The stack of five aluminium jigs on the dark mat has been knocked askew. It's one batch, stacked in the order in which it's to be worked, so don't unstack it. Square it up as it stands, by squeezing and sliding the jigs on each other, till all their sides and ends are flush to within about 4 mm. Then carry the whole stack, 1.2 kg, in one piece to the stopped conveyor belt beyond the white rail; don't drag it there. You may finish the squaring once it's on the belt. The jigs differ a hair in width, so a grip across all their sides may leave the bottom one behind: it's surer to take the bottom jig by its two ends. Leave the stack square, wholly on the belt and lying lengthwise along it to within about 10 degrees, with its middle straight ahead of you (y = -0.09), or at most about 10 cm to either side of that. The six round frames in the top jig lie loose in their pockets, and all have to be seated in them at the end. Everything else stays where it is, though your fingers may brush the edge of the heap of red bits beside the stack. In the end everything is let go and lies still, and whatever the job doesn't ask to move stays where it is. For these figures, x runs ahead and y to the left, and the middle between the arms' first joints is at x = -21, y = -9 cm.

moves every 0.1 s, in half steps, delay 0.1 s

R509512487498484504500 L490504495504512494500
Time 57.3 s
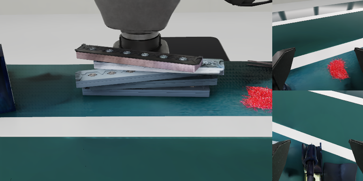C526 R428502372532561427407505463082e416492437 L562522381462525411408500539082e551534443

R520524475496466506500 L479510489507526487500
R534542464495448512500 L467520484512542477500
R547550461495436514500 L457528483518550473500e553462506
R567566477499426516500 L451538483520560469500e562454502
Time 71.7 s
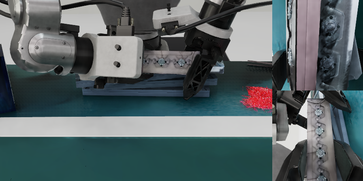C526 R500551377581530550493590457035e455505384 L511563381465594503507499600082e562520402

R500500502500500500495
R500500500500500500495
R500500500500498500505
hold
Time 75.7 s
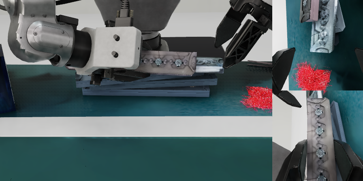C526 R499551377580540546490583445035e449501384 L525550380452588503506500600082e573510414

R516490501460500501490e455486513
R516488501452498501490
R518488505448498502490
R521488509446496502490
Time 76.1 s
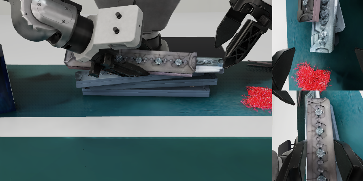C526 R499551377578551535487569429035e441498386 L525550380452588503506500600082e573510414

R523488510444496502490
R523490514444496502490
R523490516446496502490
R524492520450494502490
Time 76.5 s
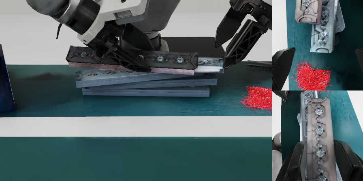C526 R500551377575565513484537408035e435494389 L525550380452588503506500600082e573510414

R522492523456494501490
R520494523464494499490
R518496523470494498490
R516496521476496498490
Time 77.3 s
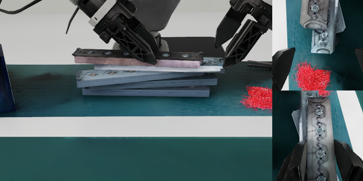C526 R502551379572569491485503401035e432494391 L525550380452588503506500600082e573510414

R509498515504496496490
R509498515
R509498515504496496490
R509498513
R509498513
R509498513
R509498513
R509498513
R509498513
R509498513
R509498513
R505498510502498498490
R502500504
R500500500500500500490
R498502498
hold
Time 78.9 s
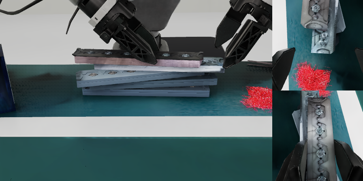C526 R502551379572569491485503401035e432494391 L525550380452588503506500600082e573510414

hold
hold
hold
R500500500500500500540
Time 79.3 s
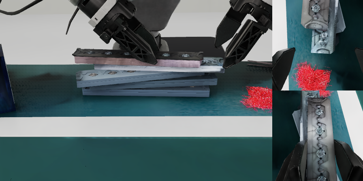C526 R502551379572569491485503401035e432494392 L525550380452588503506500600082e573510414

R500500500500500500540
R500498496498502500535
R500496494498502500515
R492494497498500502505
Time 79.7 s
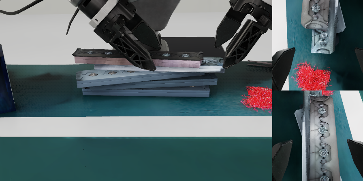C526 R502552380572569493486504401078e432494392 L525550380452588503506500600082e573510414

R484494497498498506500
R464494501499496514500
R450496506499494520500
R436498509502494526500
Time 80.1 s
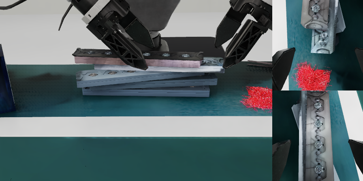C526 R496550379567574492487501401080e430490393 L525550380452588503506500600082e573510414

R433500511502492528500
R433502511502492528500
R435504511502492526500
R449504510501492520500
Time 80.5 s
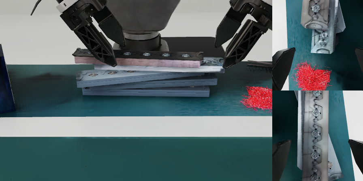C526 R485550380555584495491500400080e427484396 L525550380452588503506500600082e573510414

R462502507501494514500
R480502505501496508500
R490502501
R496502500
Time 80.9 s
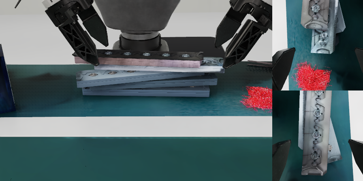C526 R480550381550587497494500400080e426482398 L525550380452588503506500600082e572510414

hold
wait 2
R498504498 L486506501498500496500
R500510496 L474514504499500492500
R502516496 L462524507499500488500
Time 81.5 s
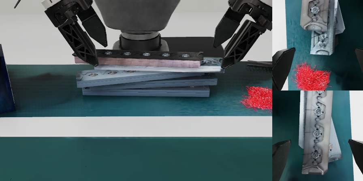C526 R480551381549587497494500400080e426483398 L522550380453588504507500600082e571512412

R502520496500500502500 L462530507499498486500
R502522496 L469538508501500486500
R500524496 L474542506501500486500
R500526498 L476546506499500488500
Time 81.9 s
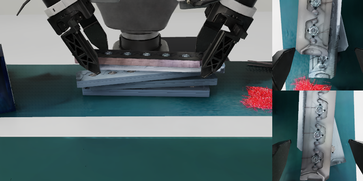C526 R480554381548588498495501400080e427485396 L516556381459591504507499600082e567516406

R500526498 L478548502499498488500
R500522498 L484540501497500490500
R500516496 L490530499497500492500
R502508496 L496516498
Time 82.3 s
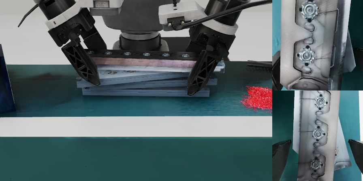C526 R480558381548588498495501400080e428487396 L513563382464593504506498600082e563519404

R502504498 L496506496
L498502496
L496500496
L496500496
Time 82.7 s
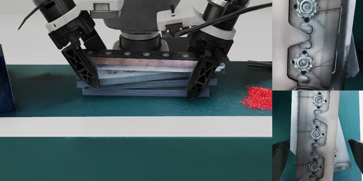C526 R480559380548588498495500400080e428488395 L513564382465594504506498600082e563520404

L496498498
hold
hold
hold
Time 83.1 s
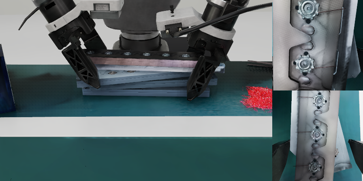C526 R480559380548588497494500400080e428488395 L512564381466594503506499600082e562520403

hold
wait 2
R500500502500500502494 L500500498500500500494
R500500502500500502494 L500500496500500500494
R498500506500500502489 L500500496500500500489
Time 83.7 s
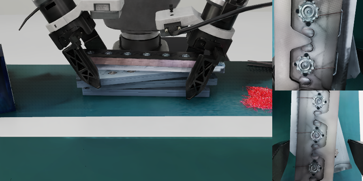C526 R480559380548588497494500400076e428488395 L512563381465594503507500600077e562520403

R501498508500500500489 L500500496500500500489
R501498508502500500489 L500500496502500500489
R501500510502500500489 L502500494502500500489
R501500512504500500489 L501500492500500500489
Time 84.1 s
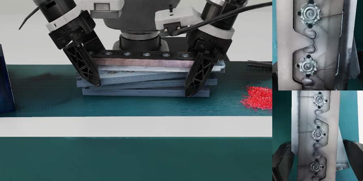C526 R480559380548588495494498400061e428488395 L512563381466594505507498600062e562520403

R501500514504498500489 L501498490498498500489
R501502514504498500489 L499498488496498500489
R501502514506498500489 L499498488496498500489
R503502516506498500489 L499498490496498500489
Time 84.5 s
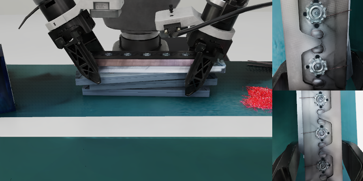C526 R480559380547588494493496400048e428488396 L512563381466594505507497600049e562520402

R503502516506498500489 L499496490496498500489
R503502516506498500489 L499496490496498500489
R503502514506498500489 L500498494498500500489
R503502510504500500489 L500500496498500500489
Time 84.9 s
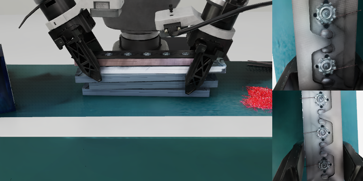C526 R480559381547588495494498400036e428488396 L512563380466594503506499600038e562520402

R503502508504500500489 L500500498500500500489
R502502504502500500489 L500500500500500500489
R500502504502500500494 L500500502500500500489
R500502502502500500494 L500500502500500500494
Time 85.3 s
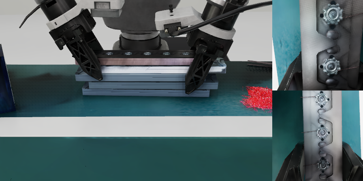C526 R480559381547588496494498400035e428488396 L512563380466594503506499600035e562519402

R500502502502500500523 L500500502500500500524
R500500502502502500523 L500498502500500500524
R488500497498502500513 L512496503502500502515
R475496486492502503500 L524496502502500504500
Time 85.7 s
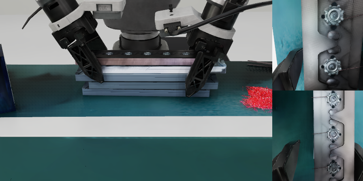C526 R480560384548588500494503400056e427488396 L513563379466594501506501600057e563519404

R455500487492500503500 L542494501503502510500
R441502488492498505500 L554490500503502514500
R433502489492498505500 L562486496503500516500
R431504489492498505500 L560482494501502518500
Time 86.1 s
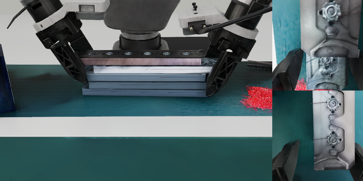C526 R471560384547588500494503400057e424486401 L523562379461592502505500600057e569515410

R443502490492500505500 L548484493499502516500
R455502489492498505500 L536486493499500512500
R473500488494498504500 L516490495501500508500
R483500485494500502500 L508496499
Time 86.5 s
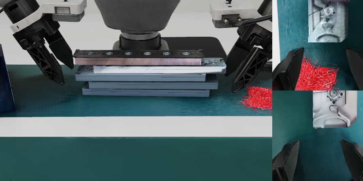C526 R464561385546589500494503400057e421485405 L530560378455589502506501600057e573511415

R491498485494500502500
R491498487492500503500
R491498487492500503500 L502500504
R491498485492502503500 L502500504
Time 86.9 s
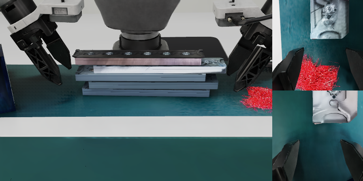C526 R464561385546589500495502400057e421485405 L530560378454589502507501600057e573511416

R495498488 L502500504
R495500490
R498500494
R498500496
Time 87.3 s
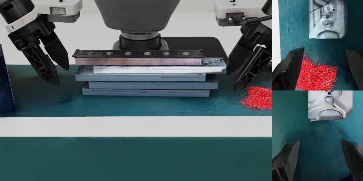C526 R463561384545589498494501400057e421484406 L530560378454589503506500600057e573510416

hold
hold
R500500500500500502460 L500506500500500500460
R500502500500500504460 L500512500500500500460
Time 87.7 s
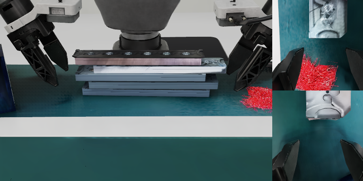C526 R463561383545589497494500400042e421484406 L530560378454589503506500600044e573511416

R500504500500500504470 L496514500500502502469
R504506502502500504489 L494514502500502502488
R504506502 L484510501
R502506502502500504500 L472506502
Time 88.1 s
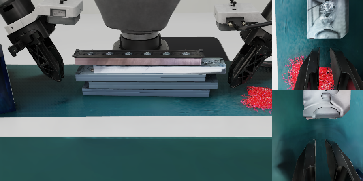C526 R463561383543590497494500400013e421485405 L529562379453588504506499600013e572512415

R502504500 L466502502
R502506500502500504500 L468502504
R504506500 L472500504
R502506500500502504500 L466500504
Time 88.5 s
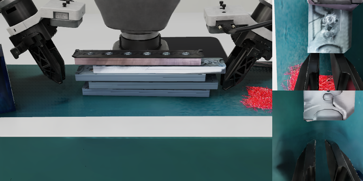C526 R463562383541591498495500400013e422485404 L526562379455589504504498600013e571514414

R502506498 L470498504498506502500
R502506500 L470496502496506502500
R504504502502502502500 L466496504496506504500
R502504502 L462496505496506506500
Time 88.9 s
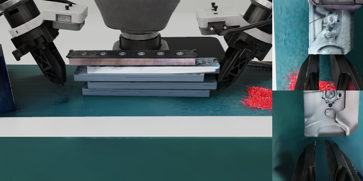C526 R463563382539592497495499400013e423486403 L523563379456590503504498600013e570515412

R504504502 L464496505498506506500
R508502501 L464494505498508506500
R518502501502502494500 L470494506498508506500
R526502500501502488500 L474494506496508506500
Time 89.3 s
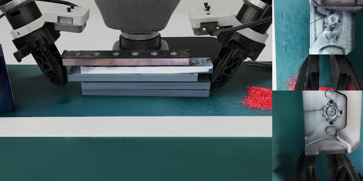C526 R464564382539592497494499400013e423486402 L522563379457590503503498600013e569516411

R528500500501502486500 L492496505497508508500
R528498498501500488500 L512496503497508508500
R532496498501500490500 L524488500498508504500
R534496498500500494500 L538482493498504496500
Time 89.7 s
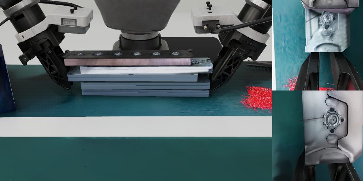C526 R466564382542591497493500400013e423488401 L523562379455589503505499600013e570515413

R538494499499498492500 L530476494
R540492499499498492500 L524476498498502496500
R542490501501498492500 L510484497
R540490501502498494500 L500490498
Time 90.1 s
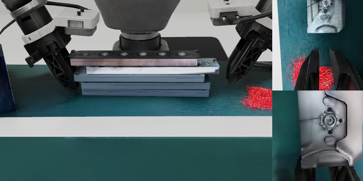C526 R470565382542591497493500400013e425489399 L529559378458591503506500600013e573510414

R532492502502498494500 L496496500
R526492502499498492500 L496498500
R506490504499498492500 L484496499
R488490505500496494500 L474496502
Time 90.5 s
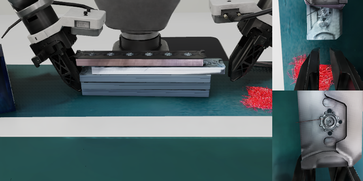C526 R471565381542591496492500400013e425488399 L529558378457590503506500600013e573510414

R484478505500496500500 L474498502
R482470507503496508500 L480502503
R497478508502498506500 L478502506
R511490511 L472502506
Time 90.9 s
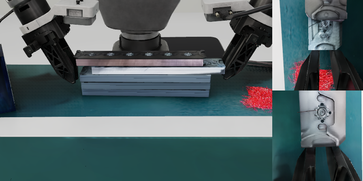C526 R468560381542591495494498400013e424486401 L526558378460591503505499600013e572511412

R519498509 L468502506500504504500
R524496504 L466502506500504506500
R526496502 L462500507498506506500
R522496502 L465500509498506506500
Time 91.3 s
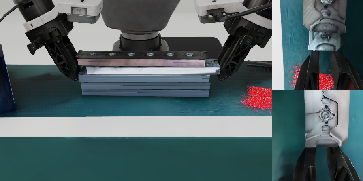C526 R470560382540591497493499400013e425486400 L524558378460592502503499600013e571513411

R522496502 L463500509498508506500
R526496502 L461500509498508506500
R526494502502498494500 L470498508500508506500
R524492502502496494500 L476498506498508506500
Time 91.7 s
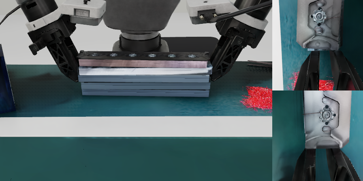C526 R470561381538593496491500400013e425486399 L522558379461592503503498600013e570514410

R504494504499496492500 L498500504498508506500
R484496505499496492500 L520502503498508506500
R488496505499494492500 L516500503498506506500
R490502503 L510498493
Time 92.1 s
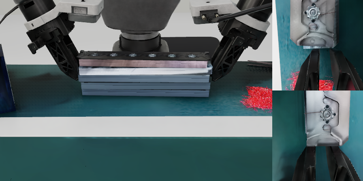C526 R469560382542591496493499400013e424486400 L524559379459591503506499600013e570513411

R496504504 L498496494
R498502502
hold
hold
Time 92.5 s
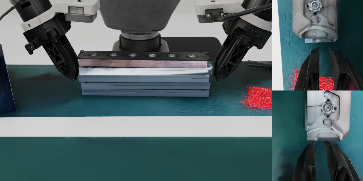C526 R469560382542591497494500400013e424485401 L524559379458591503506500600013e571513412

hold
R504504500500500506500 L500502498
R508506497501500510500 L500502496500500498500
R514508495501502510500 L500504494500500496500
